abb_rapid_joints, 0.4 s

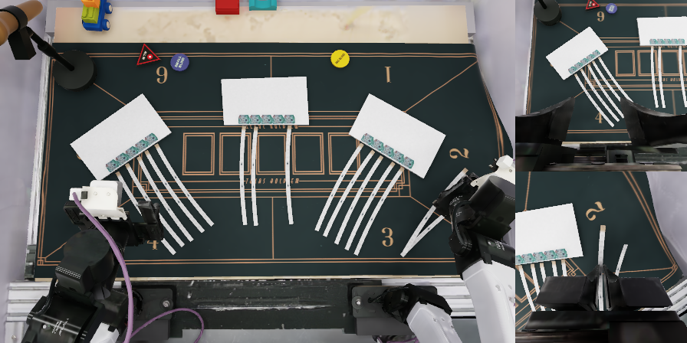R joints -22 66 28 -12 11 15, 246 -431 63, 51 -43 -75, -65 -76 0, 8. L joints -19 35 30 -33 -15 -12, 222 266 151, 79 -1 -62, -1 -100 1, 93. Camera 209 17 813, 12 -1 -99, -1 -100 1
T_ROB_R: MoveAbsJ [-22.3,66.2,28.1,-11.9,11.3,14.9], vmax, fine, tool0;
T_ROB_R: g_MoveTo 8.3;
T_ROB_L: MoveAbsJ [-19.4,35.0,30.1,-32.9,-15.4,-12.2], vmax, fine, tool0;
T_ROB_L: g_MoveTo 93.0;

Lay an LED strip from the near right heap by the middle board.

T_ROB_R: MoveAbsJ [-11.3,73.1,34.7,-14.2,14.9,20.6], vmax, fine, tool0;
T_ROB_R: g_MoveTo 0.9;
T_ROB_L: g_MoveTo 93.1;
